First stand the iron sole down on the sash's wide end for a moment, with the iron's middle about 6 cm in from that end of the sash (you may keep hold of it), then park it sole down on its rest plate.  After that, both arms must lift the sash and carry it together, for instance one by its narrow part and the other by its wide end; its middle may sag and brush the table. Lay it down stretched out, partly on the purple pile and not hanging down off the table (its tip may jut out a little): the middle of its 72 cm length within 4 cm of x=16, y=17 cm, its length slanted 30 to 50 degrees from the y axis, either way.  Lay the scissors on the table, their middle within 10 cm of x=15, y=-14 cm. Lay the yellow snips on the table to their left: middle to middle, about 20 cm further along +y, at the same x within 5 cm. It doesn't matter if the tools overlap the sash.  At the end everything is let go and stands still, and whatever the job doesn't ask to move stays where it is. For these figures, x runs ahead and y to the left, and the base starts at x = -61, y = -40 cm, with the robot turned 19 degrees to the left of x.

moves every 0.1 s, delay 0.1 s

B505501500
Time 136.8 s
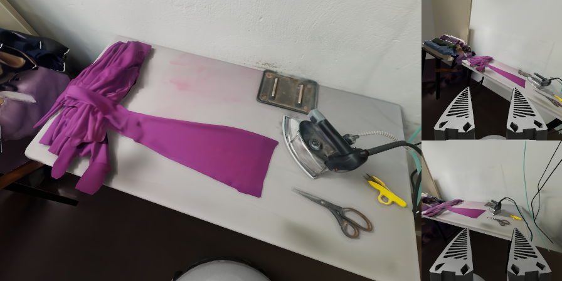C566 R581592173496535594600502503119e567553009 L450593168494534594595472516119e474552005 E500533

B510503500
B514504500
B518506500
B520507500
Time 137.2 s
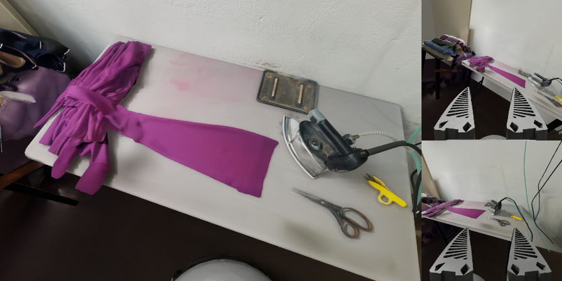C566 R580592175496535594600502503119e567553011 L449593170494534594595472516119e473552007 E500533

B521507500
B521508500
B522508500
B521508500
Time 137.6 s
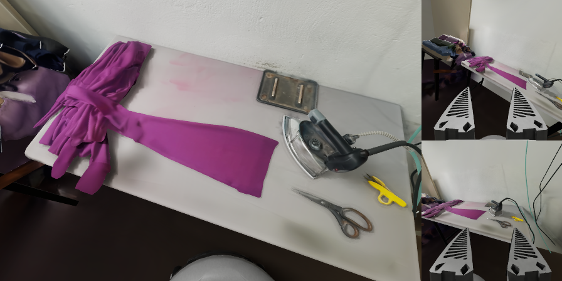C566 R579592180496535594600502503119e566553016 L448593175494534594595472516119e472552012 E500533

B521508500
B521507500
B521507500
B521507500
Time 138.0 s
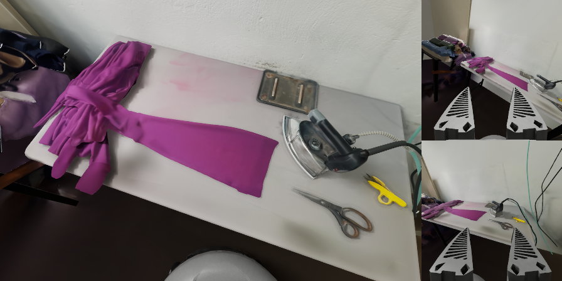C566 R577592184496535594600502503119e564553021 L446593180494534594595472516119e470552016 E500533

B522507500
B522508500
B522508500
B521508500
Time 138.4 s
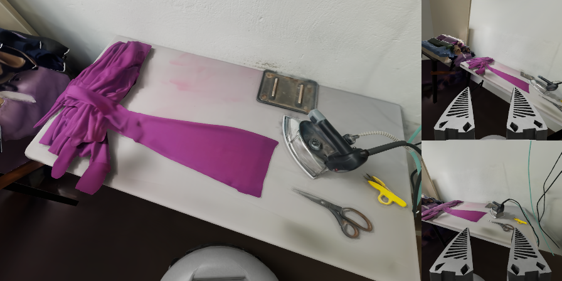C566 R575592189496535594600502503119e562553026 L445593185494534594595472516119e469552021 E500533

B521508500
B521508500
B521507500
B521507500
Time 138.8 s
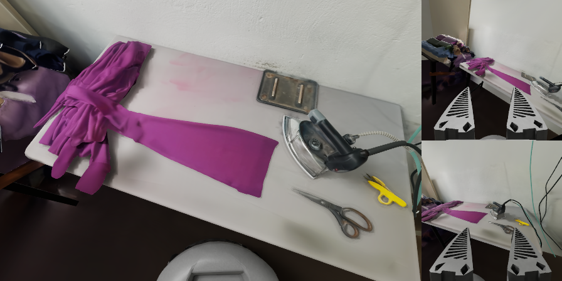C566 R574592194496535594600502503119e561553030 L443593190494534594595472516119e467552026 E500533

B521507500
B521508500
B521508500
B522508500
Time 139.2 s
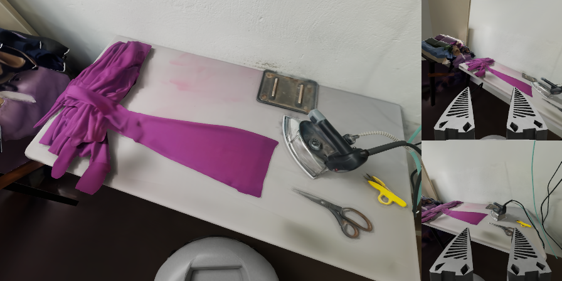C566 R572592199496535594600502503119e559553035 L442593194494534594595472516119e465552031 E500533

B522508499
B522508500
B521507500
B521507500
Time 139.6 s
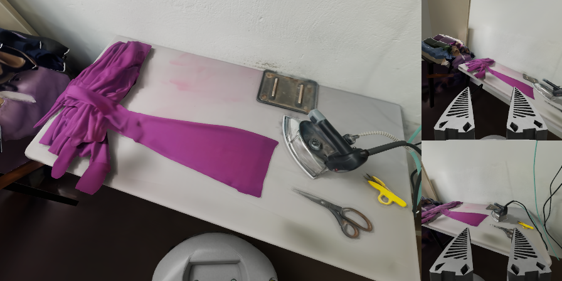C566 R571592204496535594600502503119e558553040 L440593199494534594595472516119e464552036 E500533

B521507500
B521508500
B521508500
B521508500
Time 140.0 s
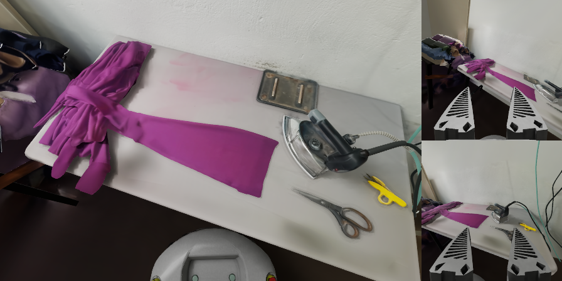C566 R569592209496535594600502503119e556553045 L438593204494534594595472516119e462552041 E500533

B521508500
B521508500
B521507500
B522507500
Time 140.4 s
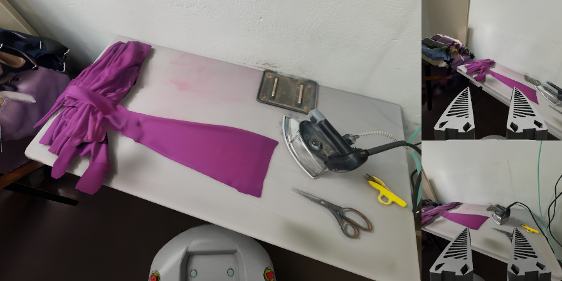C566 R567592213496535594600502503119e554553050 L437593209494534594595472516119e461552045 E500533

B522507500
B522508500
B522508500
B521508500
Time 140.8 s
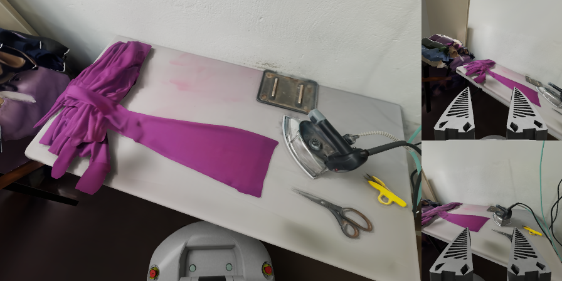C566 R566592218496535594600502503119e553553055 L435593214494534594595472516119e459552050 E500533

B521508500
B521508500
B521507500
B521507500
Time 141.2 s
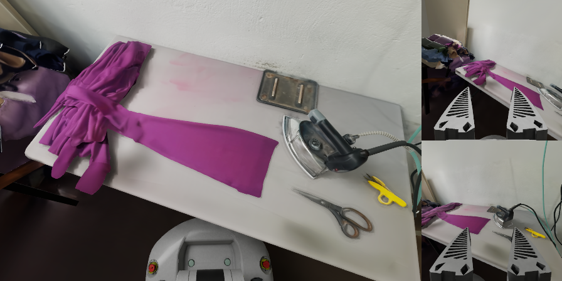C566 R564592223496535594600502503119e551553059 L433593219494534594595472516119e457552055 E500533

B521507500
B521508499
B521508500
B521508500
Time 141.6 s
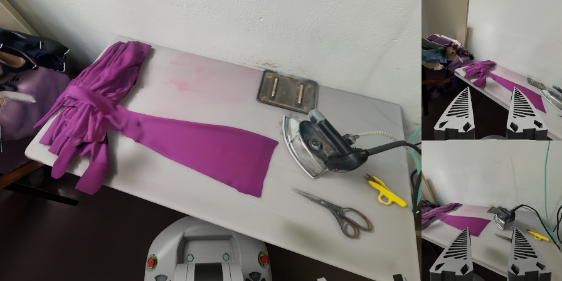C566 R563592228496535594600502503119e550553064 L432593223494534594595472516119e456552060 E500533

B521508500
B521507500
B522507500
B522507500
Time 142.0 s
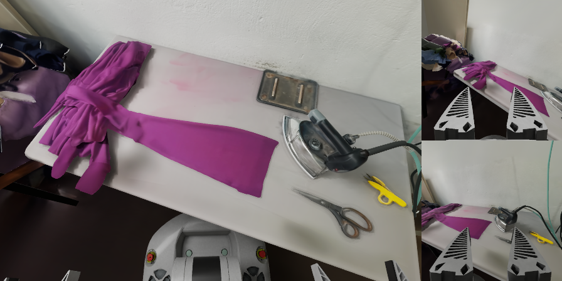C566 R561592233496535594600502503119e548553069 L430593228494534594595472516119e454552065 E500533

B522508500
B521508500
B521508500
B521508500
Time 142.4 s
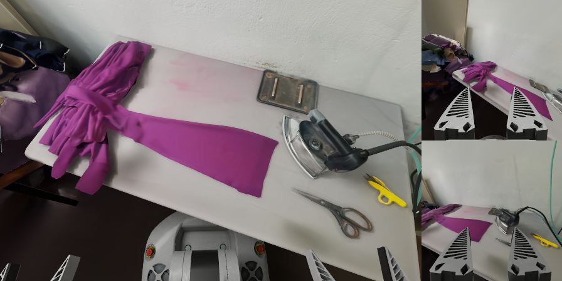C566 R559592238496535594600502503119e546553074 L429593233494534594595472516119e453552070 E500533

B521508500
B521508500
B521507500
B521507500
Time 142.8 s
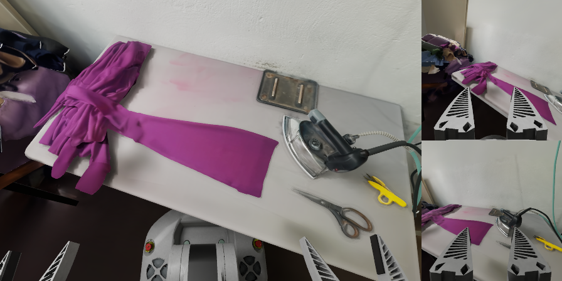C566 R558592242496535594600502503119e545553079 L427593238494534594595472516119e451552074 E500533

B521507500
B521507500
B522508500
B522508499
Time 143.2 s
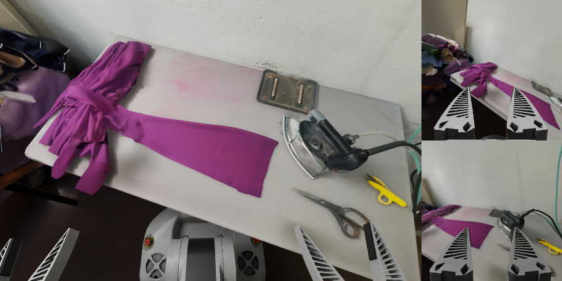C566 R556592247496535594600502503119e543553083 L426593243494534594595472516119e450552079 E500533

B522508500
B522508500
B521508500
B521508500
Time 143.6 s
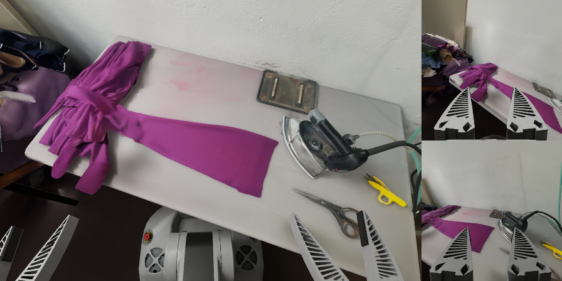C566 R555592252496535594600502503119e542553088 L424593248494534594595472516119e448552084 E500533

B521507500
B521507500
B521507500
B521508500
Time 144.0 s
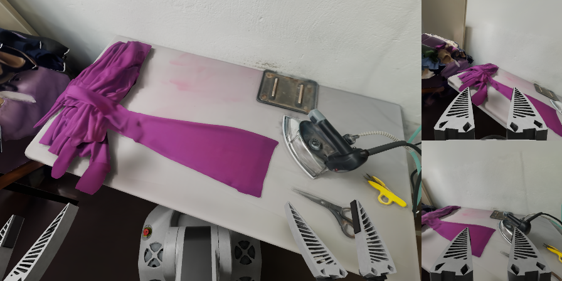C566 R553592257496535594600502503119e540553093 L422593252494534594595472516119e446552089 E500533

B521508500
B521508500
B521508500
B521507500
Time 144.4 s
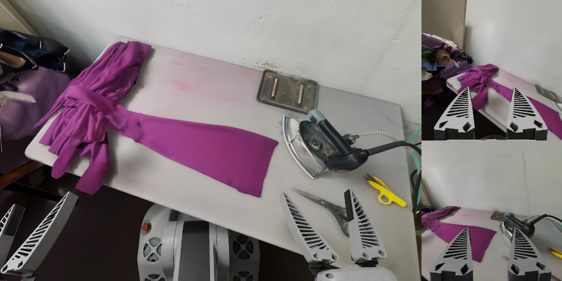C566 R551592262496535594600502503119e538553098 L421593257494534594595472516119e445552094 E500533

B521507499
B521507500
B522508500
B522508500
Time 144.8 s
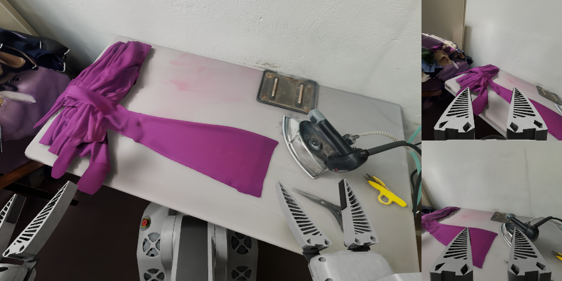C566 R550592266496535594600502503119e537553103 L419593262494534594595472516119e443552099 E500533

B522508500
B522508500
B521508500
B521508500
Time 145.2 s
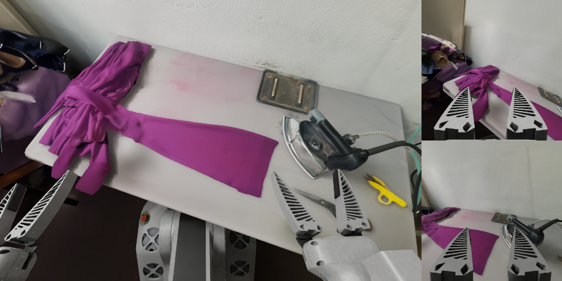C566 R548592271496535594600502503119e535553108 L418593267494534594595472516119e442552103 E500533

B521507500
B521507499
B521507500
B521508500
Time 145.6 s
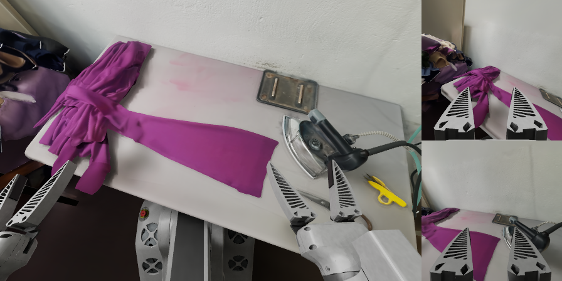C566 R547592276496535594600502503119e534553112 L416593272494534594595472516119e440552108 E500533

B521508500
B521508500
B521508500
B521507500
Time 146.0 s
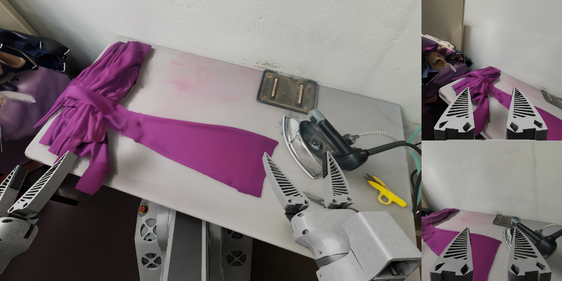C566 R545592281496535594600502503119e532553117 L414593276494534594595472516119e438552113 E500533

B521507500
B522507500
B522508500
B517506500
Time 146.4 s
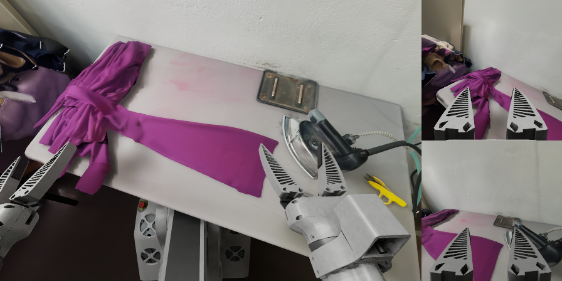C566 R544592286496535594600502503119e531553122 L413593281494534594595472516119e437552118 E500533

B512505499
B507503500
hold
hold
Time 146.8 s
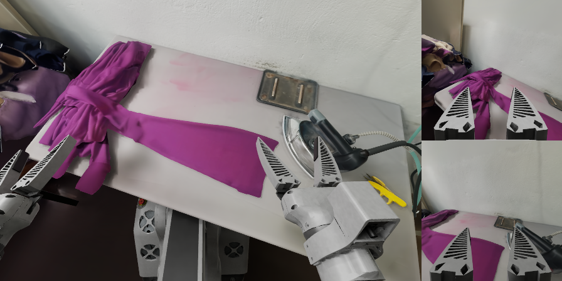C566 R543592288496535594600502503119e530554125 L412593284494534594595472516119e436552120 E500533

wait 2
R504501500499499499500
R509502500498498497500
R518503500495496494500
R524503500493494492500
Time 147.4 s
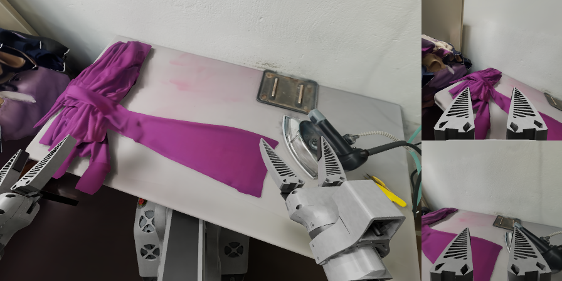C566 R547593288495538592600498506119e533558127 L412593284494534594595472516119e436552120 E500533

R528503501492493491488
R530503501492493491488
R530502502492493491485
R530502502492493490491e556523528
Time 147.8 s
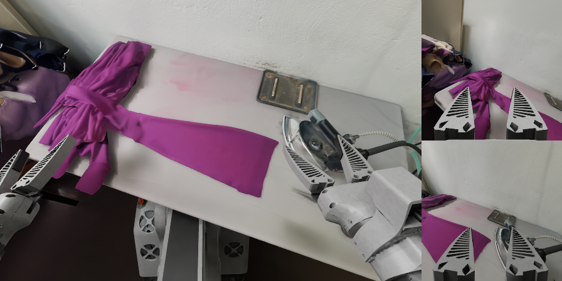C566 R560595288493550586598486517102e546568135 L412593284494534594595472516119e436552120 E500533

R530503502492492490486e560512526
R531506501491492490491
R532506501491493490486
R532505501491493490491
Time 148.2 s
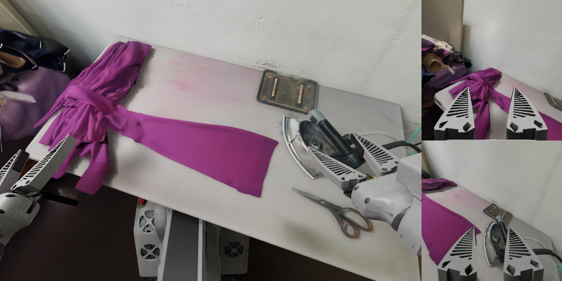C566 R573597288492560579592474529083e566571145 L412593284494534594595472516119e436552120 E500533

R520503501494495494500
R516505502495496494491
R518506502495496494491e528483507
R520506501495497494495e526482506
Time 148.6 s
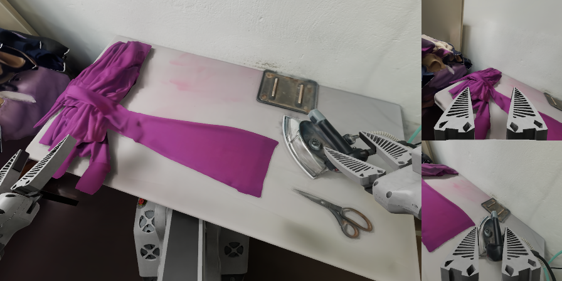C566 R581598289493567574587468537068e579568150 L412593284494534594595472516119e436552120 E500533

R511507504497498496492
R506508506498499498492
R504508507
R504505507499499499500
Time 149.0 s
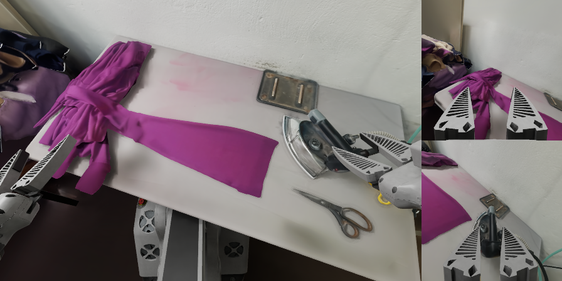C566 R584601290494570572586467540059e585564152 L412593284494534594595472516119e436552120 E500533

R503504506
R501504505
R500504505
R500503506
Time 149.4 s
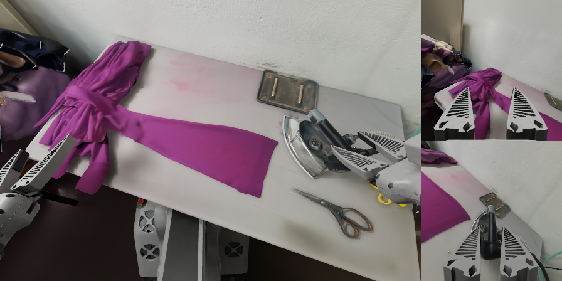C566 R585603292494570571585467541059e586564154 L412593284494534594595472516119e436552120 E500533

R500502506
R501501504
R501501502e503497500
hold
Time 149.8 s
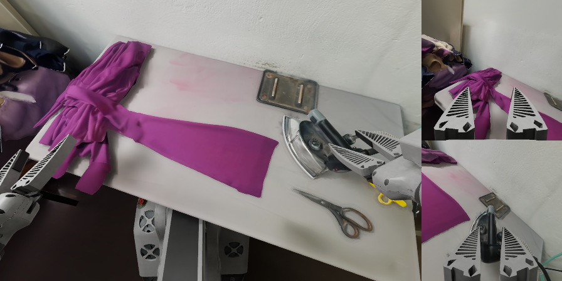C566 R585604294494570571585466540059e587565155 L412593284494534594595472516119e436552120 E500533

hold
hold
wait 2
R500502504
R499505508
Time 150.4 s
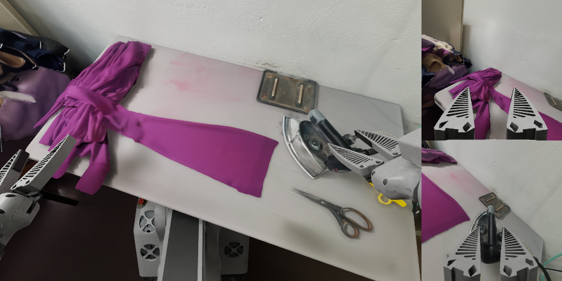C566 R585604294494570571585466540059e587564156 L412593284494534594595472516119e436552120 E500533

R496512513500499500500
R496515517
R498515519
R499514519
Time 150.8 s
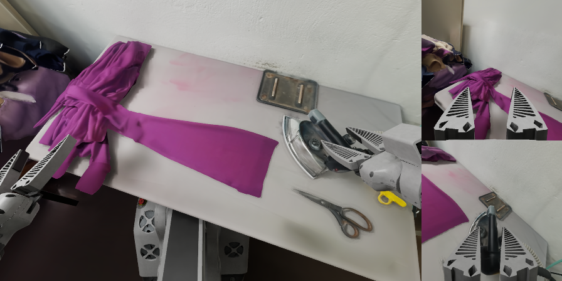C566 R583610299493570571585467541059e589566160 L412593284494534594595472516119e436552120 E500533

R499514519
R499514519
R500510515
R500507511
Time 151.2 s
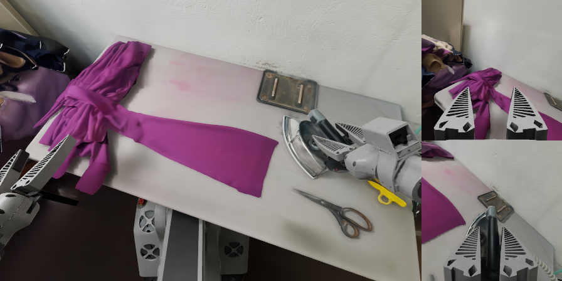C566 R583616306493570571585467541059e589568165 L412593284494534594595472516119e436552120 E500533

R500503506
R500501503
R499500501500500499460
R499500501500500499460
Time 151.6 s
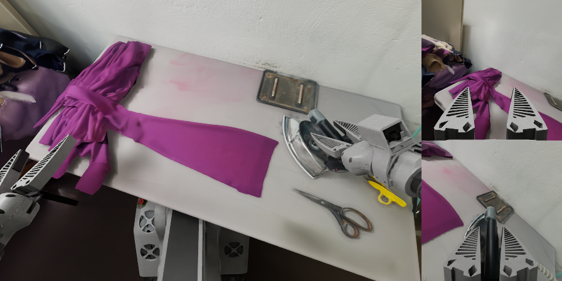C566 R583616307494570571585466541042e590568166 L412593284494534594595472516119e436552120 E500533

R499501500500500500460
R499501500500500500463
R499501500500500500463
R500501500500500500463
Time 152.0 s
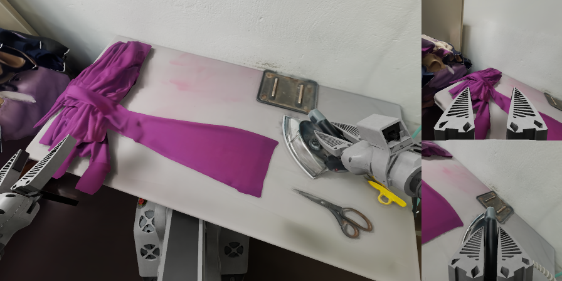C566 R583616307494570571585466541037e590569166 L412593284495534594595472516119e436552121 E500533

R500499500
R500496500
R500491499
R500485500
R499475503
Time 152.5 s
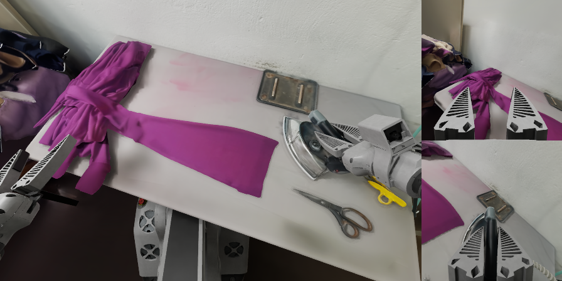C566 R583616306493571570585468541037e590568167 L412593284495534594595472516119e436552121 E500533

R500465506
R500467506503499498490
R500474505
R499484504
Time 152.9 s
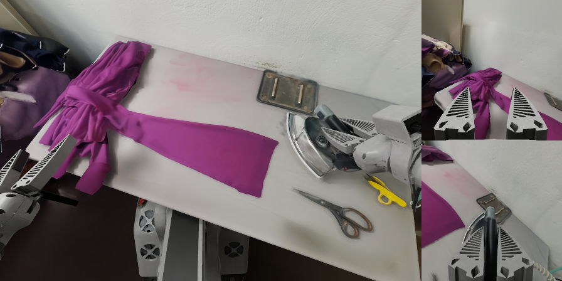C566 R583607306493571570585467541037e592567170 L412593284495534594595472516119e436552121 E500533

R500488505e505496504
R501491505e504496502
R502492505
R502492505
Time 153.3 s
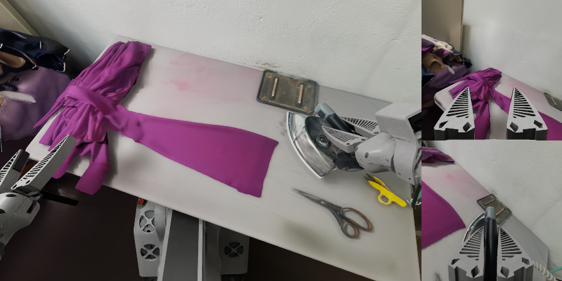C566 R582607306493571570585467542037e593566170 L412593284495534594595472516119e436552121 E500533

R502492505
R502492505
R500495503
R500497502
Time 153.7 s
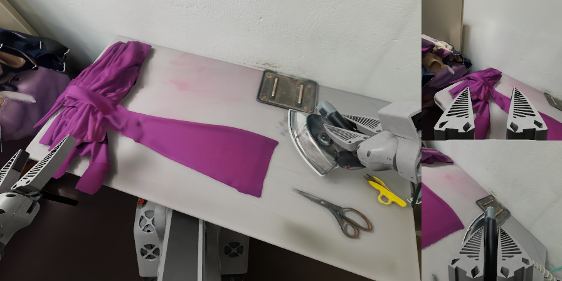C566 R583605307494570571585466541037e593566170 L412593284495534594595472516119e436552121 E500533

R500498502
hold
hold
hold
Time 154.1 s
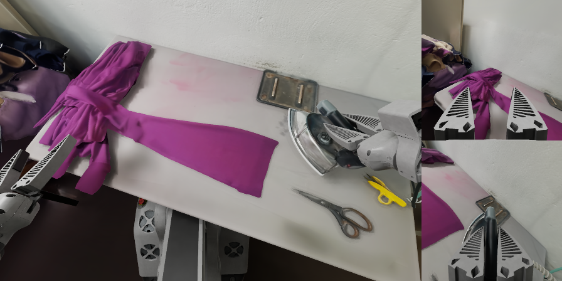C566 R583605307494570571584466541037e593566170 L412593284495534594595472516119e436552121 E500533

hold
R496500499500497500490
R491500498500494500490
R481502495499488500490
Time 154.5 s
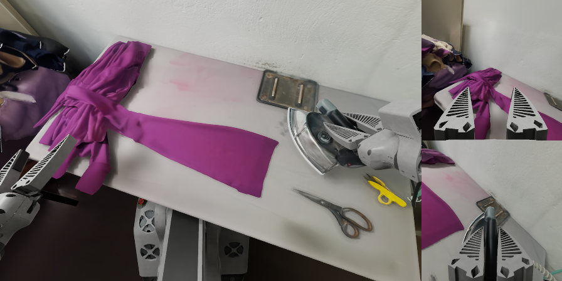C566 R581604307491569572583465544037e594565169 L412593284495534594595472516119e436552121 E500533

R475504492498484500490
R470505491499481500490
R469506491499480501490
R468506490499480501490
